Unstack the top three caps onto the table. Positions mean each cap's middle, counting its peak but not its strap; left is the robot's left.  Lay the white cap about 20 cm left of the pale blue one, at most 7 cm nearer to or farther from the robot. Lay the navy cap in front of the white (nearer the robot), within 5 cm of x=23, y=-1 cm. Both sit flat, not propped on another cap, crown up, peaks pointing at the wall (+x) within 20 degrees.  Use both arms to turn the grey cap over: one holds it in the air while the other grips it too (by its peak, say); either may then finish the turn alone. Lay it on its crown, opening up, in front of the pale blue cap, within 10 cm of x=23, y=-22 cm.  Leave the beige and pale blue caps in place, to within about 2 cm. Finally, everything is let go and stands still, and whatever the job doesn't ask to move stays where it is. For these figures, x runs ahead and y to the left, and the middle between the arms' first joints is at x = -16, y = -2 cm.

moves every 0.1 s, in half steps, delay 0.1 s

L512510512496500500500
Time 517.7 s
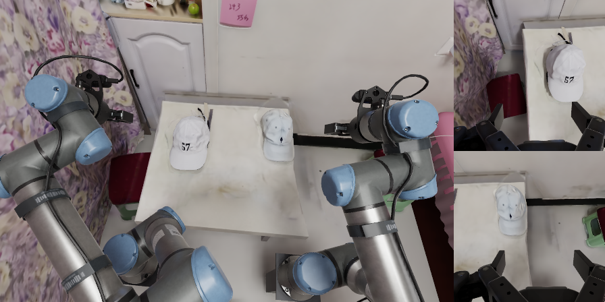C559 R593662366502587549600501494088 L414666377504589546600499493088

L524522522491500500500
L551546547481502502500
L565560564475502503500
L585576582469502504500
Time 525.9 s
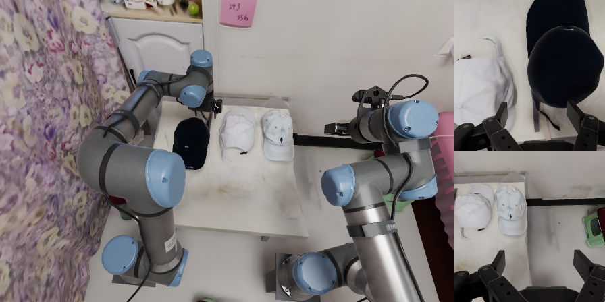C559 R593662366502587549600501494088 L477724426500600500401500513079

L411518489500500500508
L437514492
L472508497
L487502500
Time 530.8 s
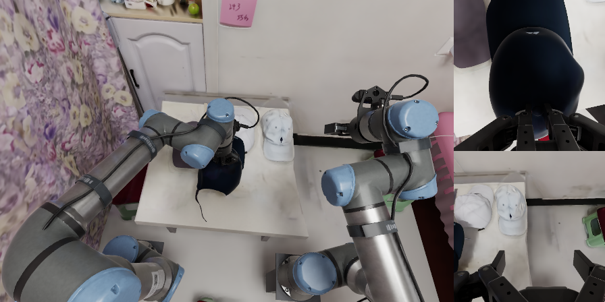C559 R593662366502587549600501494088 L498714360500600499597500477017

L507620488500476500490
L503618492500486500490
L502596499
L502578499
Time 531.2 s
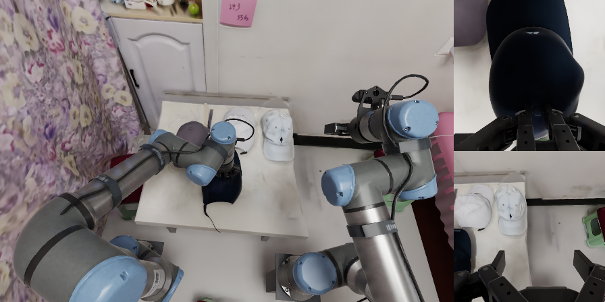C559 R593662366502587549600501494088 L500735357499600499600500494017

L503544501
L500526500
L500506500502500499527
L500502500502500499527
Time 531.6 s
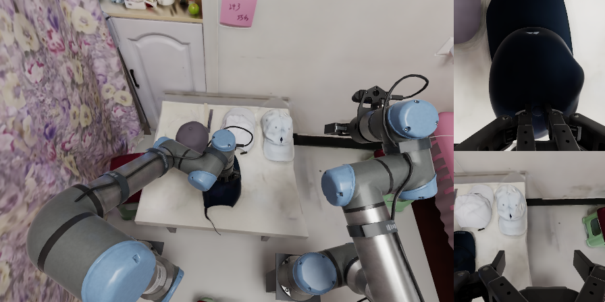C559 R593662366502587549600501494088 L500743357499600499600500494017

L500500500500500500527
L501498502500500500518
L501498502500500500506
hold
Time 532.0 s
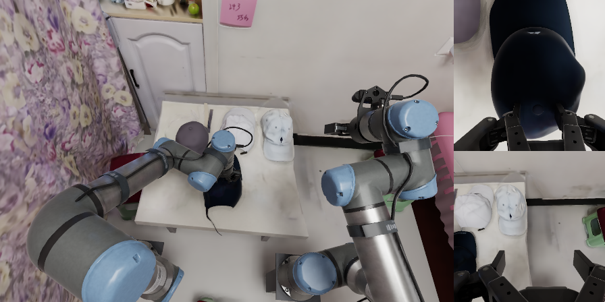C559 R593662366502587549600501494088 L500743357500600499600500494044

hold
L501480502500500500517
L501460502500500500517
L493428510500500500521
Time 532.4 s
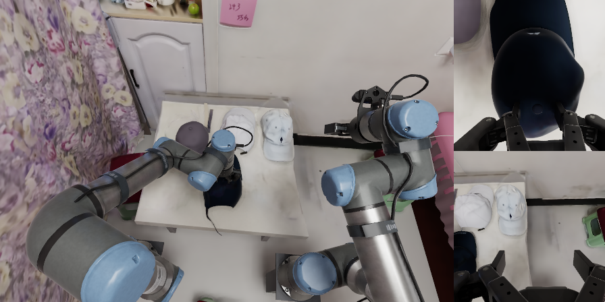C559 R593662366502587549600501494088 L500741357500600499600500494052

L487412519500500500508
L467420553500502500505
L452442578
L434468608
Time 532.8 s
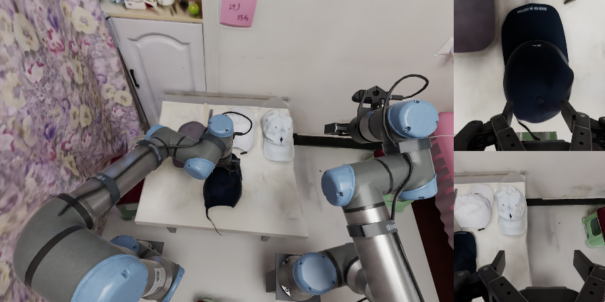C559 R593662366502587549600501494088 L497727363500600500600500494066

L427482618500502500500
L422492627500504500500
L423494624
L423498624500504500506
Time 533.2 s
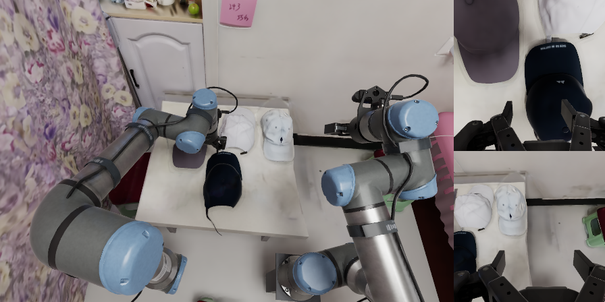C559 R593662366502587549600501494088 L484723384500600500600500492066

L424502622500504500506
L428516615500504500516
L435526610500502500511
L440538599500500500515
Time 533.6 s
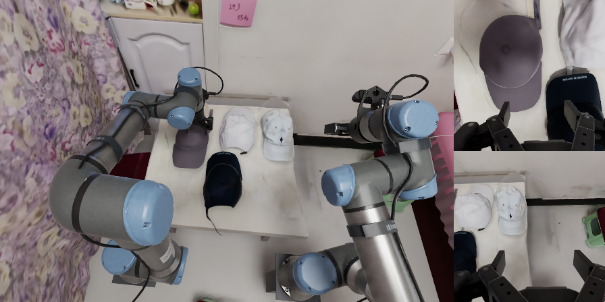C559 R593662366502587549600501494088 L470724406500600500599500490077

L445544590500500500506
L460538565500500500505
L471530547
L488514521
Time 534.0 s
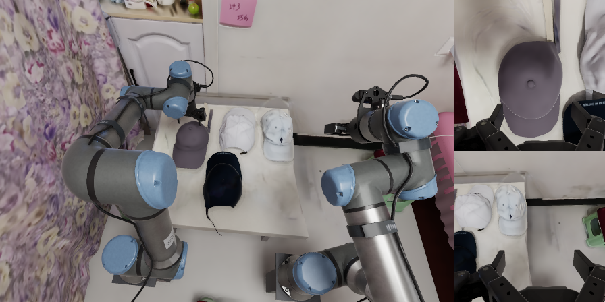C559 R593662366502587549600501494088 L462731421500600500599500490088

L493508510
hold
hold
L500512500498500501477
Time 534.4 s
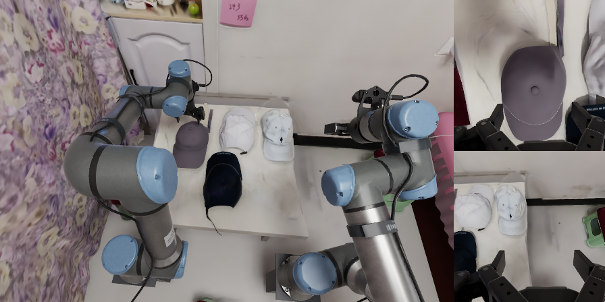C559 R593662366502587549600501494088 L460732423500600500599500490088

L500522500498500501477
L499546498500498500460
L502564495500498500474
L502568495500498500475
